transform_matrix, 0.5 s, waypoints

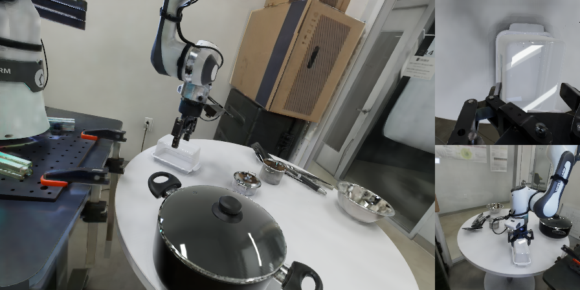R 385 208 72, -5 -11 -99, -50 -86 12, 82. Camera 270 -510 397, 30 88 -36, 94 -21 28
matrix: 0.867 -0.496 -0.055 0.385 -0.499 -0.860 -0.110 0.208 0.007 0.122 -0.992 0.072; gripper: 0.082

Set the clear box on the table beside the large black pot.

matrix: 0.866 -0.501 -0.002 0.385 -0.501 -0.866 0.003 0.211 -0.004 -0.002 -1.000 0.064
